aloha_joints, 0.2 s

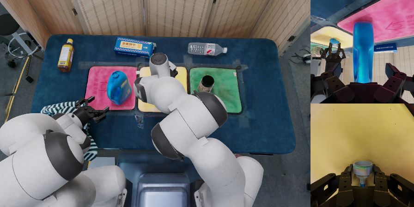R joints 60 35 -32 -118 25 149 7, 534 5 25, 7 -6 -100, -66 -75 0, 33. L joints 16 -12 16 -169 -101 125 -69, 387 299 153, 75 -51 -42, 56 83 0, 85. Camera -38 15 1141, 40 2 -92, 3 -100 -1
[0.281, -0.206, 0.283, -2.949, -1.770, 2.184, -1.199, 1.00, 1.044, 0.619, -0.559, -2.067, 0.437, 2.592, 0.131, 0.39]

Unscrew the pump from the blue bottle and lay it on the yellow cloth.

[0.281, -0.206, 0.283, -2.949, -1.770, 2.184, -1.199, 1.00, 1.041, 0.629, -0.559, -2.059, 0.447, 2.599, 0.126, 0.00]
